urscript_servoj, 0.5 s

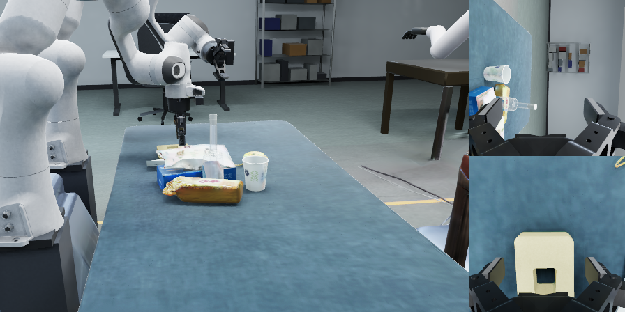R joints 52 34 1 -108 -2 143 9, 384 257 53, 1 0 -100, 0 -100 0, 85. L joints 38 20 -8 -113 -67 85 0, 553 290 308, 18 -97 -18, 3 -17 98, 85. Camera 278 -1250 477, 18 93 -30, 98 -19 0
servoj([0.9159, 0.6003, 0.0133, -1.8831, -0.0286, 2.4893, 0.1577]) # right
rq_move(0) # right
servoj([0.6570, 0.3408, -0.1407, -1.9804, -1.1711, 1.4778, 0.0055]) # left
rq_move(0) # left

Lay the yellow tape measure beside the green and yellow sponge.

servoj([0.8142, 0.2930, 0.0140, -2.1590, -0.0176, 2.4558, 0.0477]) # right
servoj([0.5358, 0.2976, -0.1567, -1.9959, -1.0275, 1.7122, 0.0140]) # left
